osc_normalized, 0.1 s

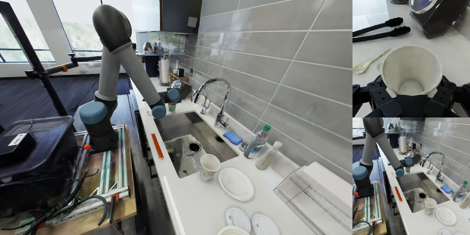R 499 241 108, 24 77 -59, 96 -29 0, 77. Camera 201 -607 565, 31 77 -56, 94 -34 5

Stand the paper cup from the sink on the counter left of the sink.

[-0.008, 0.049, -0.009, 0.005, -0.002, 0.006, -0.80]
